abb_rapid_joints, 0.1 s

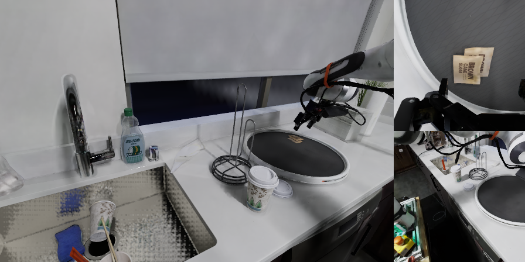R joints -12 47 -15 -75 23 135 -36, 758 -289 93, 28 0 -96, -1 100 0, 84. Camera 135 556 462, 84 -36 -41, -37 -93 4
MoveAbsJ [-11.7,46.7,-14.6,-74.7,23.4,135.0,-35.9], vmax, fine, tool0;
g_MoveTo 84.4;

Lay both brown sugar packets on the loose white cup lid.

MoveAbsJ [-14.2,49.2,-11.0,-75.8,27.3,142.5,-41.3], vmax, fine, tool0;
g_MoveTo 84.2;
